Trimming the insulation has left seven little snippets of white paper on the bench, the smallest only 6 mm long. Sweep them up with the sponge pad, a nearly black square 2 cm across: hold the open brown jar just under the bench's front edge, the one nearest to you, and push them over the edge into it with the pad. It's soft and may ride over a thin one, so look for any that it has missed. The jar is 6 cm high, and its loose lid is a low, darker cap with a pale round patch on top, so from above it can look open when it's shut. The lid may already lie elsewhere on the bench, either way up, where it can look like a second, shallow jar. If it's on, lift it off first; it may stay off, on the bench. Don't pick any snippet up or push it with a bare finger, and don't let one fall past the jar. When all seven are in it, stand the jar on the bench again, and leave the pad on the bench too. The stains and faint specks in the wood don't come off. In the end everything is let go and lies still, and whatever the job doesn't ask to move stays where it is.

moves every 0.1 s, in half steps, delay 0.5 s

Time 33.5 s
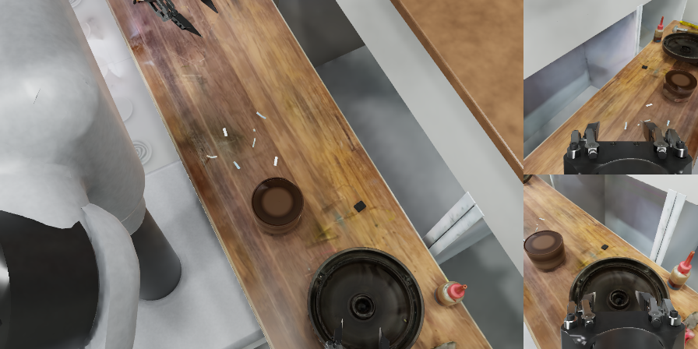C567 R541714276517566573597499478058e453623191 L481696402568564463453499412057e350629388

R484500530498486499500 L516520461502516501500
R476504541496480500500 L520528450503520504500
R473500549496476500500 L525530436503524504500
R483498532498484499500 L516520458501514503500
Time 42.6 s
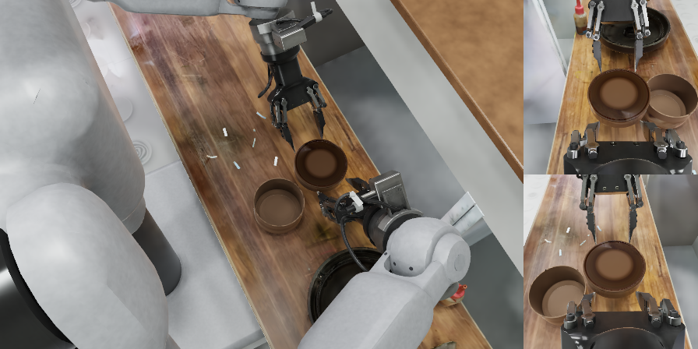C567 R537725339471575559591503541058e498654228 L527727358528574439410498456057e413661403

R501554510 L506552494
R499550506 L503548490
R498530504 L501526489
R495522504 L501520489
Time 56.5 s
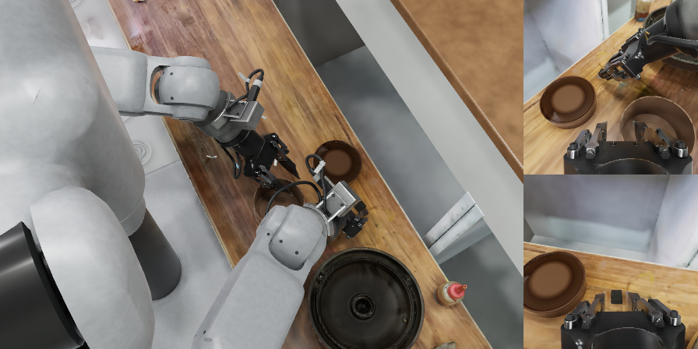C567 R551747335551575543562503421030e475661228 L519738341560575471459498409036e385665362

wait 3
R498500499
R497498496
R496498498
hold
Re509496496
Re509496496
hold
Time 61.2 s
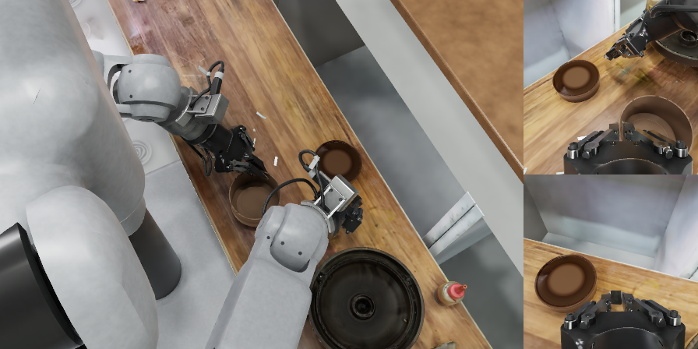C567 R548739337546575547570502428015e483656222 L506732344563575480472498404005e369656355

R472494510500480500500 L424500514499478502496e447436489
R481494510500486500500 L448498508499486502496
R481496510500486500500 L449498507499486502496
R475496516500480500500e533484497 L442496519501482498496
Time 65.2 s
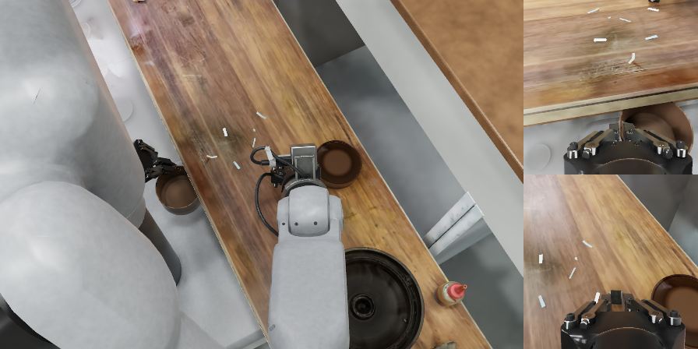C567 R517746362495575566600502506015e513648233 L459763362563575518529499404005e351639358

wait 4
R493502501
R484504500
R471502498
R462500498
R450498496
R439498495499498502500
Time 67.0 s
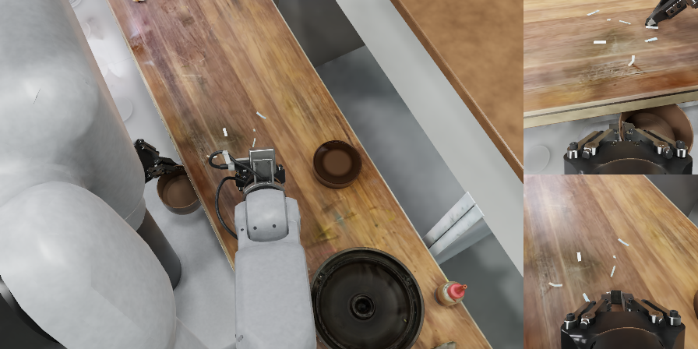C567 R499746360494575565600501508015e507650230 L460763362564575518529498404005e351639358

R435498490500490500500
R433498489500490500500
R442498489500490500500
R447498489499488502500
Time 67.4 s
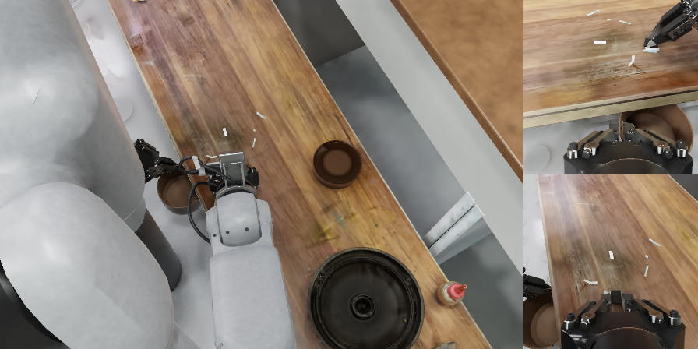C567 R486746358490575565599502513015e505651229 L460763362564575518529498404005e351639358

R458498489499492502500
R466498491
R480490494
R492480498
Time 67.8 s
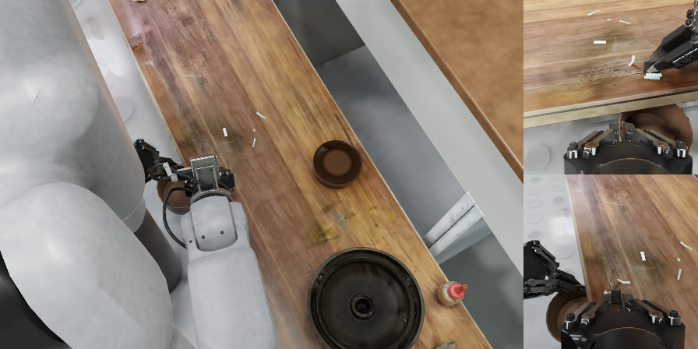C567 R474746356486575564598501520015e503652229 L460763362564575518529498404005e351639358

R526482511501498498500
R551492523
R572498530
R573500533
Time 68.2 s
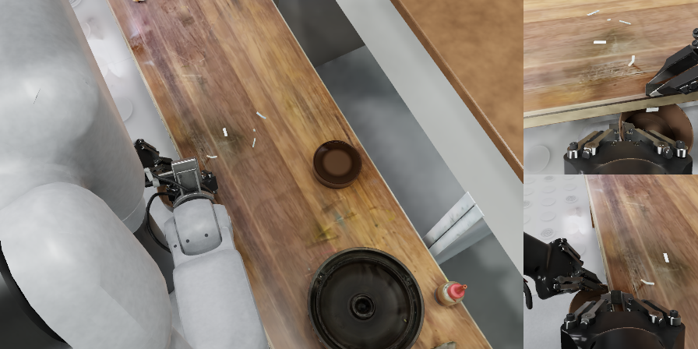C567 R466746355482575563597502525015e502652229 L460763362564575518529498404005e351639358

R568500530
R568498530
R568500530500498500500
R570498531
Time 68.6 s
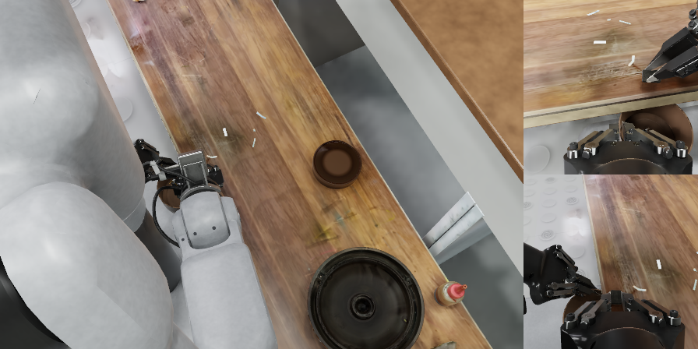C567 R471743357482575563597502526015e505652230 L460763362564575518529498404005e351639358

R569500528
R561500526
R557500524
R547500518
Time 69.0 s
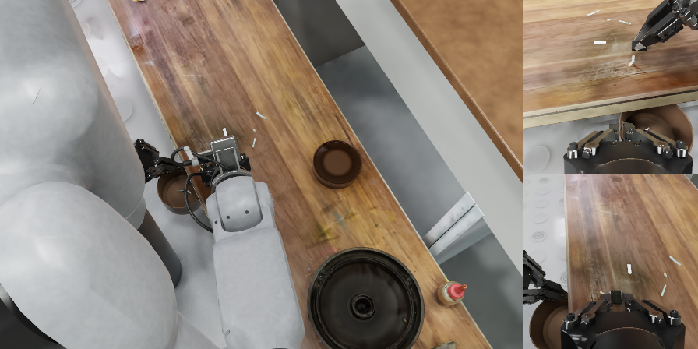C567 R483743363481575563596502527015e509651234 L460763362564575518529498404005e351639358

R538500514
R530498512
R527498510
R520498509
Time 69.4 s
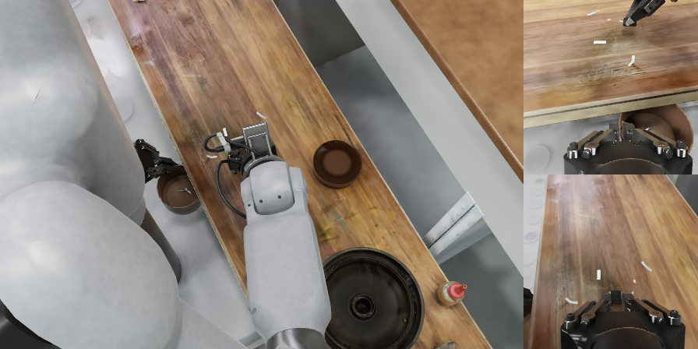C567 R495743369481575563596501527015e514650239 L460763362564575518529498404005e351639358

R519500508
R519498508
R519498508
R519498508
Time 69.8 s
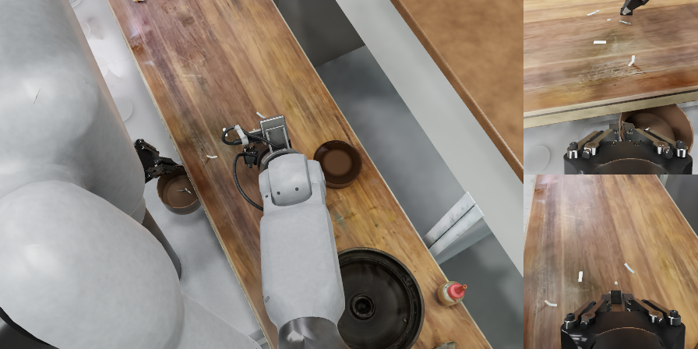C567 R501743372481575563596501527015e516650242 L460763362564575518529498404005e351639358

R513498505
R510498503
R504498500
R504498502
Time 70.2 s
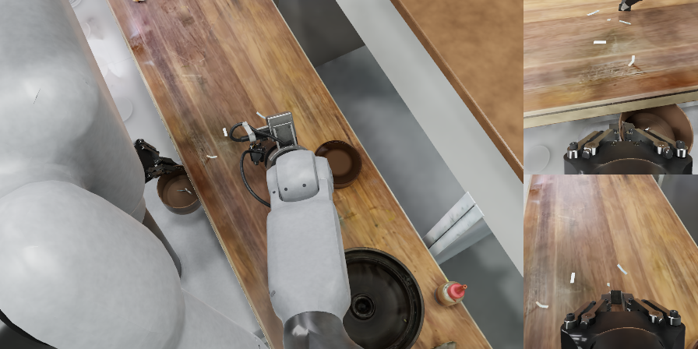C567 R504743373481575563596501527015e517649243 L460763362564575518529498404005e351639358

hold
hold
hold
hold
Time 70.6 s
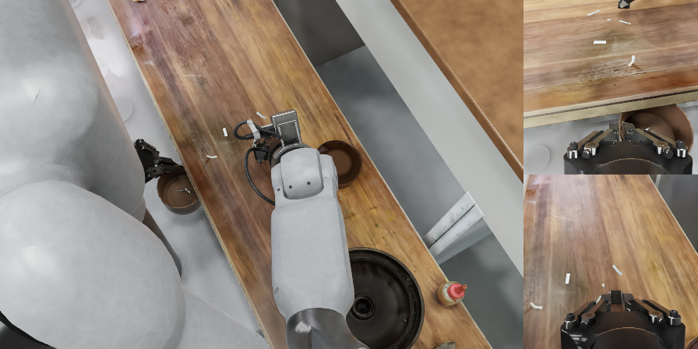C567 R506743374481575563596501527015e518649244 L460763362564575518529498404005e351639358

R508508502 L495500509
R514514503 L491500516
R509518500 L488500523
R497516496 L486502522
R483512493 L487500520
R475508491 L487500520
R465504488 L490500510
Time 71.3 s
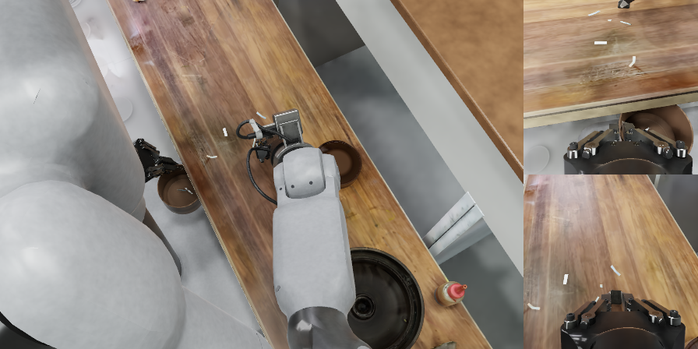C567 R507743374481575563596501527015e518649245 L460763363564575518529498404005e351639359

R461500488 L493502505
R449502481499498502500 L496502500
R441500479 L496502500
R435502477500496500500 L496502500
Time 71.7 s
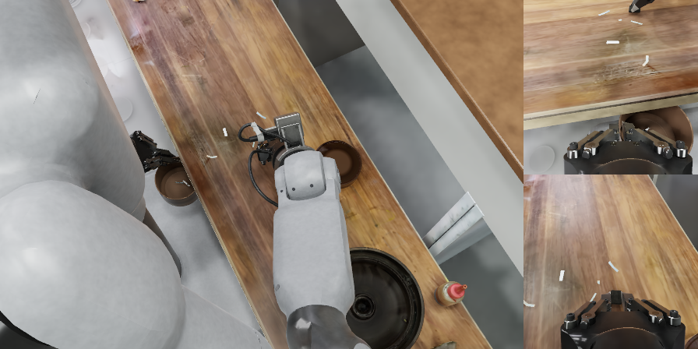C567 R507746374482575563596501526015e517650245 L458763367564575518529498404005e350638361

R433502477 L496502500
R434500478500496500500 L496502500
R434500478
R437500478500496500500
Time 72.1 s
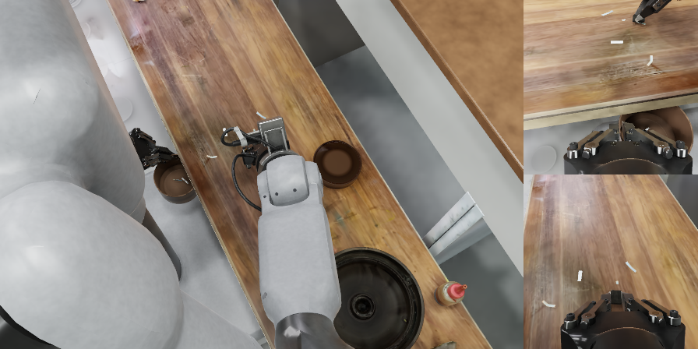C567 R499746372481575563596502527015e515651243 L458763368564575518529498404005e350637361

R434500476499494502500
R438500476499494502500
R438500476500494500500
R443500476500494500500
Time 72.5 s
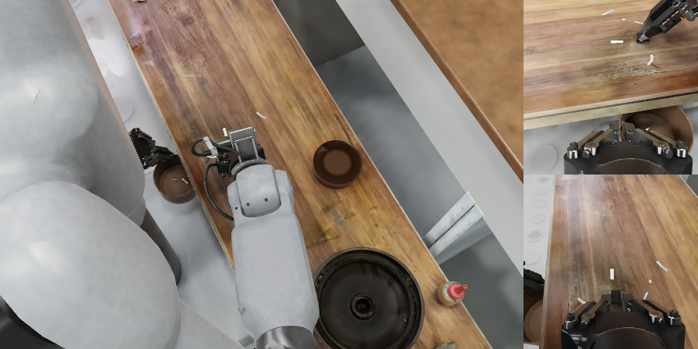C567 R487746368480575563596501529015e511652239 L457763368564575518529498404005e350637362

R444500477500494500500
R458500482
R461500484
R480490491
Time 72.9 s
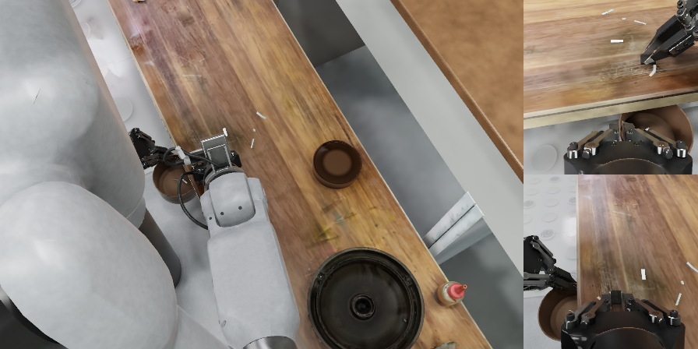C567 R475746364478575562595502532015e508653237 L457763368564575518529498404005e350637362

R490480493
R520484513
R545492531
R564496541501498498500
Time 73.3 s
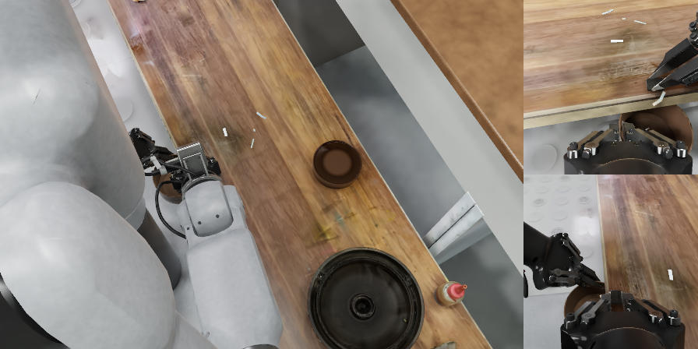C567 R465746361476575562594501535015e506654235 L457763368564575518529498404005e350637362

R563500539
R562500538
R557500537
R559500538
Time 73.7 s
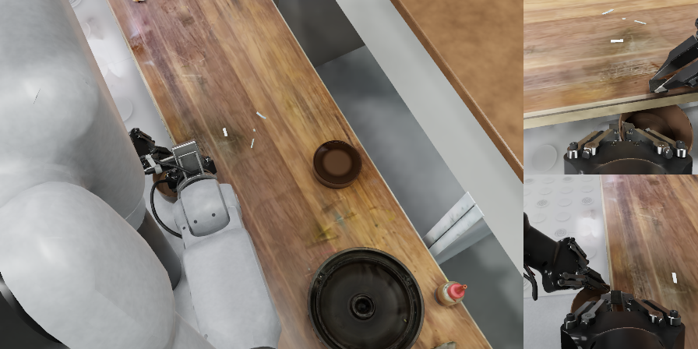C567 R466744361475575561594502535015e507653235 L457763368564575518529498404005e350637362

R560500537
R560502537
R561500539
R562500538
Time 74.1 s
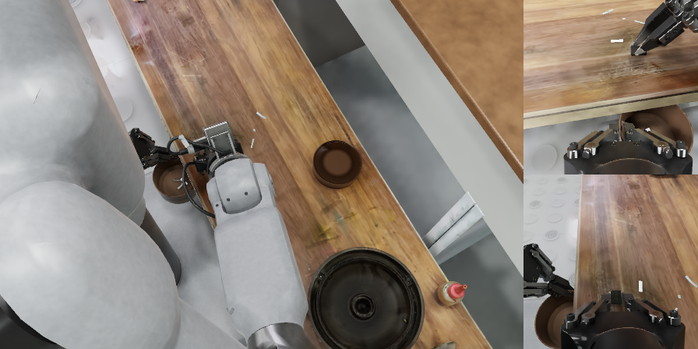C567 R478743369475575561593502536015e512653242 L457763368564575518529498404005e350637362

R561502535498500499500
R555502532
R549500531e504502530
R538502523e502502522
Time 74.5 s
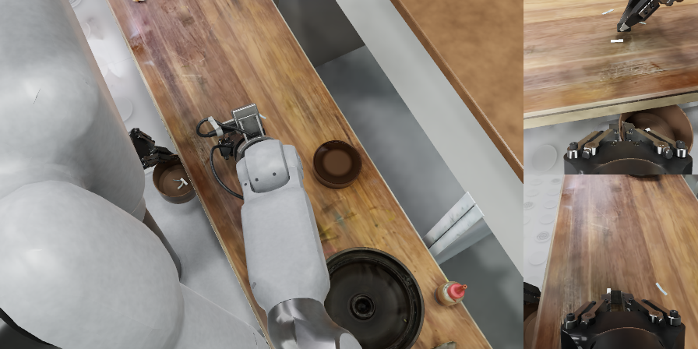C567 R489743377475575561593502537015e516652248 L457763368564575518529498404005e350637362

R529502518
R525502513
R521500511
R516500509
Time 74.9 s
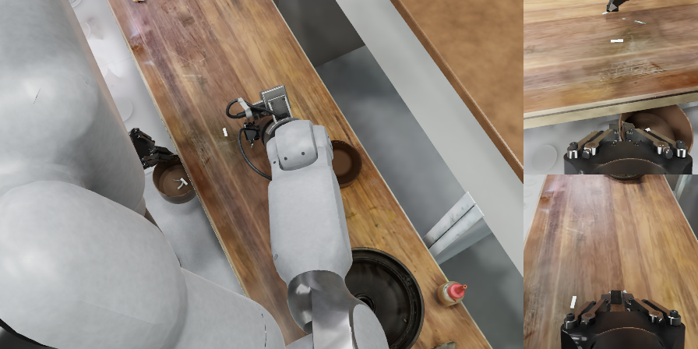C567 R500742385474575561593502537015e519651256 L457763368564575518529498404005e350637362

R513500509
R510500507
R511500506
R511500506
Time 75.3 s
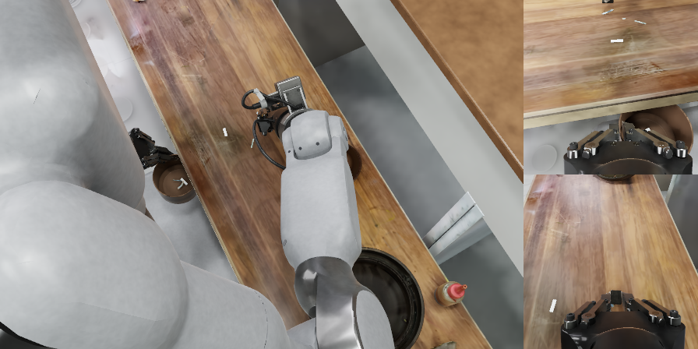C567 R506742388475575561593502537015e520651260 L457763368564575518529498404005e350637362

R510500507
R506500506
hold
hold
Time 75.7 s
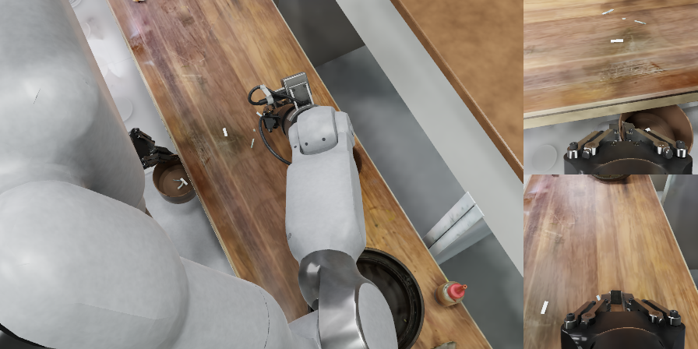C567 R508742390475575561593502537015e521651262 L457763368564575518529498404005e350637362

hold
hold
R507508504
R513514505500498500500
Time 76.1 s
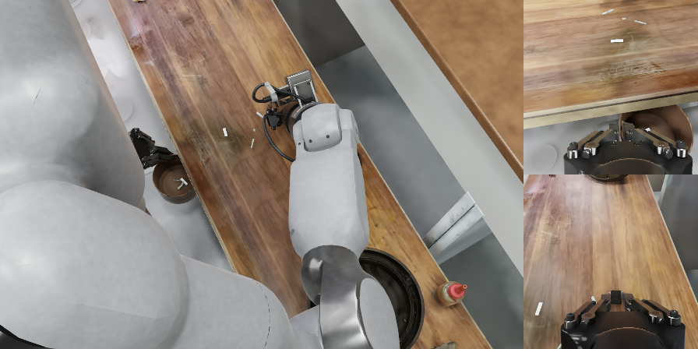C567 R510742391475575561593502537015e521650263 L457763368564575518529498404005e350637362

R507518499
R498520495
R482514491
R477510488
R469504486
R467504482
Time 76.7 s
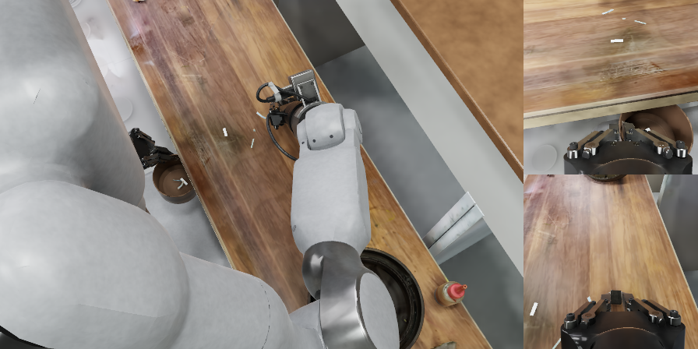C567 R511744392474575561593502537015e521651264 L457763368564575518529498404005e350637362

R452502479500494500500
R443502474500490500500
R441502471500488500500
R441502471500488500500
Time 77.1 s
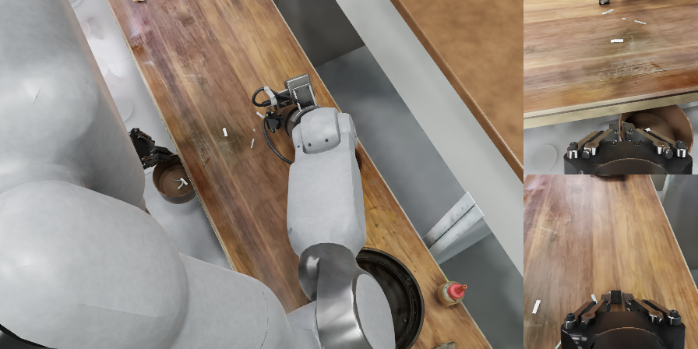C567 R509746391474575561593502537015e520651264 L457763368564575518529498404005e350637362

R442502469500488500500
R440500468500488500500
R443502467500488500500
R443500467500488500500e485506476
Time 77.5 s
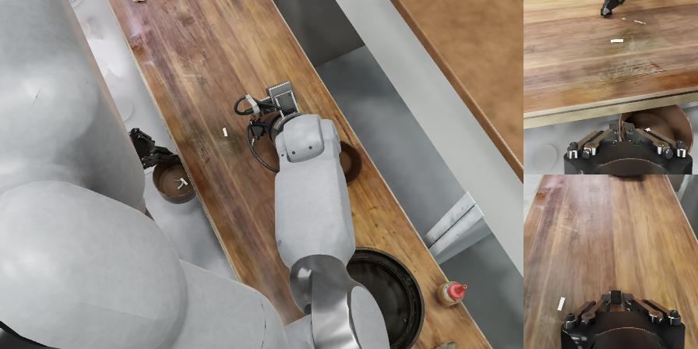C567 R500746387472575560591502541015e519652260 L457763368564575518529498404005e350637362

R444502465500490500500e484508475
R444500465499490502500
R447500463500490500500
R447500463500490500500
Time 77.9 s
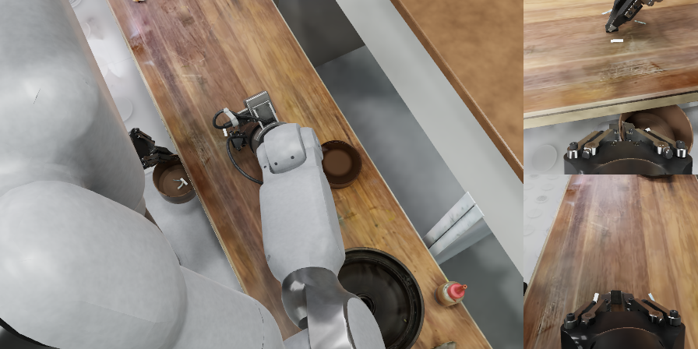C567 R489746381467575557587501549015e518652256 L457763368564575518529498404005e350637362

R445502459500490500500
R446500462500490500500
R450500462500490500500
R457500466500492500500
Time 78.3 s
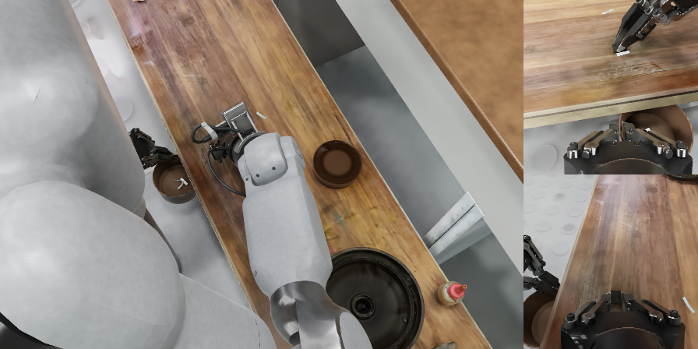C567 R478746375463575555583501555015e516653252 L457763368564575518529498404005e350637362

R466500470e485504478
R470500475e484506480
R481490485
R494480494
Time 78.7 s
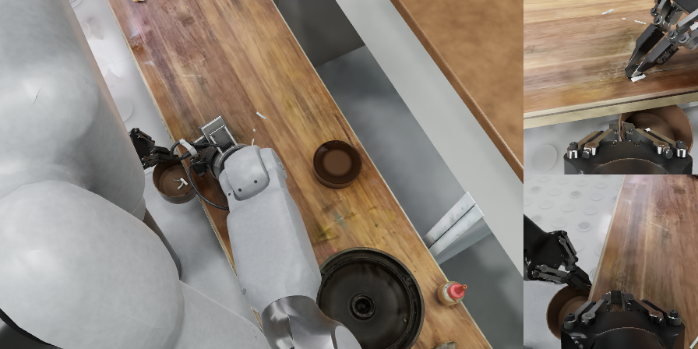C567 R468746368459575552579501561015e515653248 L457763368564575518529498404005e350637362

R524484506500506500500
R554492513500514500500
R573500516499518497500
R574502515498520499500
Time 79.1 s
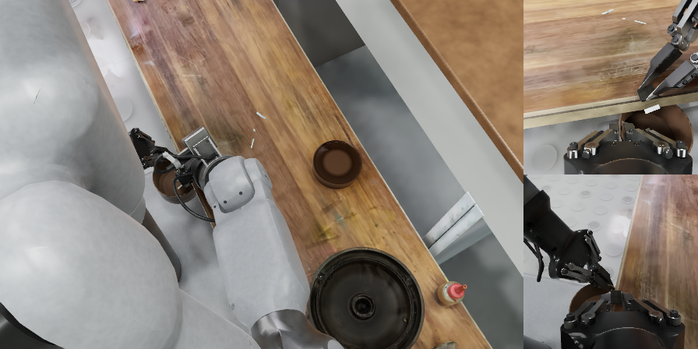C567 R462746363458575551578502563015e513653245 L457763368564575518529498404005e350637362

R568502514500518500500
R570504513499518497500e489504487
R570502513498520499500e487506491
R564500512500520500500
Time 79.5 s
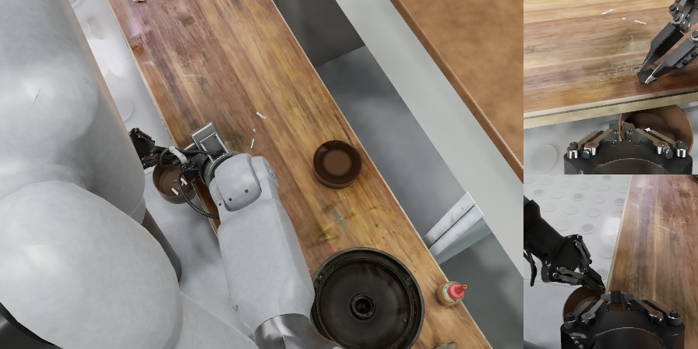C567 R468743365460575553581502558015e514652243 L457763368564575518529498404005e350637362

R566502513500518500500
R561506510498516499500
R556504510498516499500
R542500511500512500500
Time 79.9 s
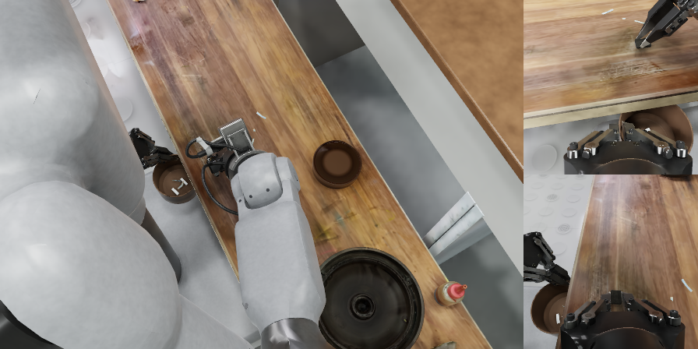C567 R482743368468575558588501547015e513652242 L457763368564575518529498404005e350637362

R535502507500510500500
R527502505500508500500
R522502505500506500500
R517502502500506500500
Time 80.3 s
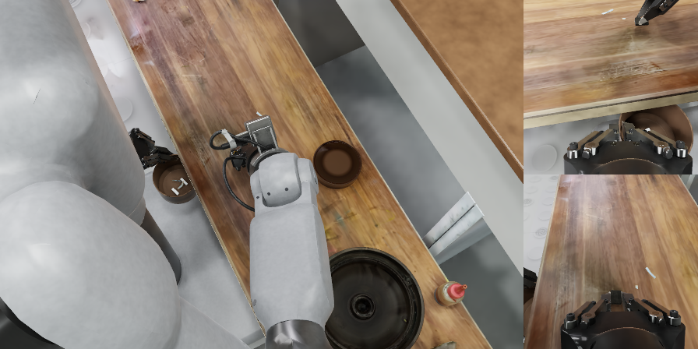C567 R494743371476575561594502535015e512652241 L457763368564575518529498404005e350637362

R515502501
R513502500498504499500
R515502501
R515500506500504500500
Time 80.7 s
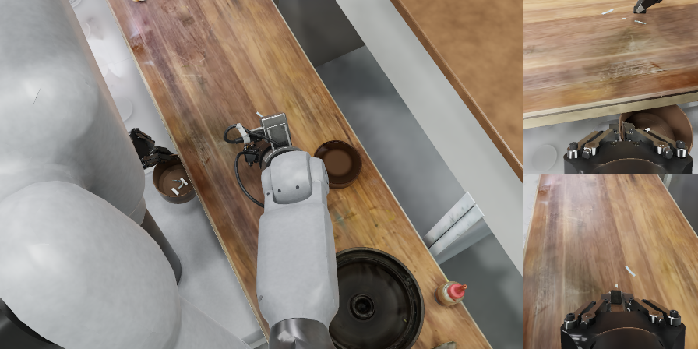C567 R501743373479575563596502529015e512653242 L457763368564575518529498404005e350637362

R512500502
R504502500
hold
hold
